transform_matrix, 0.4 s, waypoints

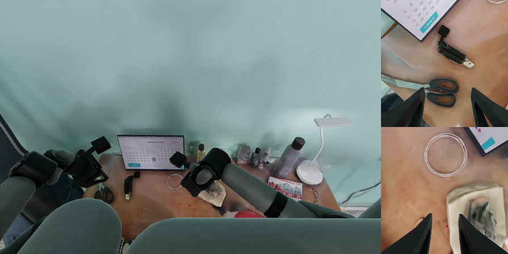R 387 62 81, 24 26 -94, 79 -62 3, 29. L 388 361 152, 28 -32 -91, -74 -67 0, 51. Base. Camera 63 61 714, 69 0 -72, 0 -100 0
right matrix: 0.570 0.787 0.238 0.387 0.742 -0.617 0.262 0.062 0.353 0.027 -0.935 0.081; gripper: 0.029
left matrix: 0.606 -0.744 0.282 0.388 -0.673 -0.668 -0.317 0.361 0.424 0.002 -0.906 0.152; gripper: 0.051
base: 0.000 0.000 0.000

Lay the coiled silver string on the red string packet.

right matrix: 0.591 0.767 0.251 0.399 0.712 -0.642 0.285 0.105 0.380 0.010 -0.925 0.063; gripper: 0.030
left matrix: 0.605 -0.743 0.286 0.388 -0.676 -0.669 -0.308 0.361 0.420 -0.008 -0.907 0.151; gripper: 0.052
